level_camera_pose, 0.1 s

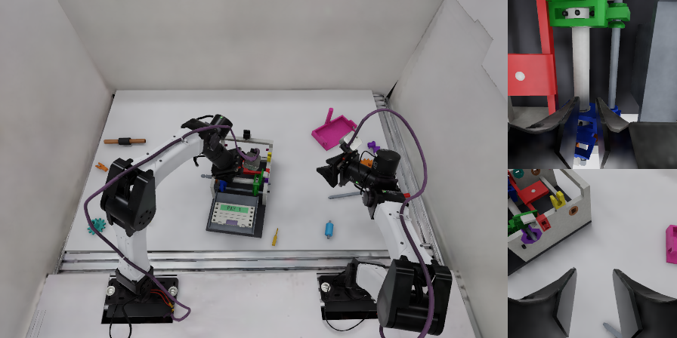R 209 767 489, -67 28 68, 71 0 70, 38. L -72 849 494, 50 86 -6, -12 1 -99, 20. Camera 946, 0 85 53, 100 0 0
R552692372433528568571500570038 L482712374550586494488501401020

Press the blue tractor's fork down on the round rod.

L477702368535593507489512401000
